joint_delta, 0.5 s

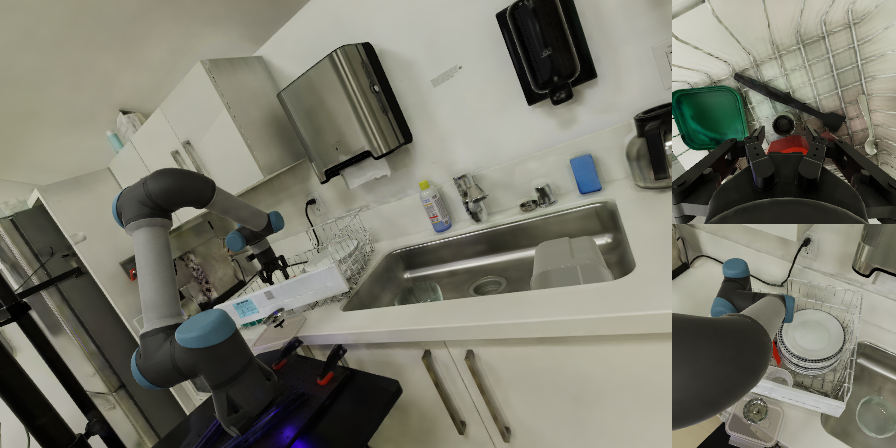R joints -147 -61 98 -127 -90 -59, 448 452 211, 0 1 -100, 100 4 0, 64. Camera -191 -807 572, 63 76 -18, 63 -63 -45

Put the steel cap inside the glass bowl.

R502514509479500501501
